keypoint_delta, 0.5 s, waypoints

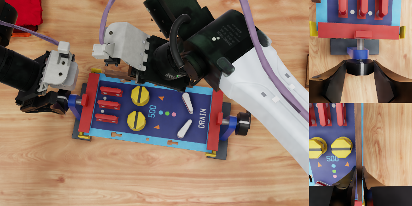R 5 600 196, -49 87 9, 14 -3 99, 9. L -183 645 169, 68 70 -19, -13 -13 -98, 46. Camera 755, 0 97 24, 100 0 0

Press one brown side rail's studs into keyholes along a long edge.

R497511503506503503504504486 L500500500506506545494494455
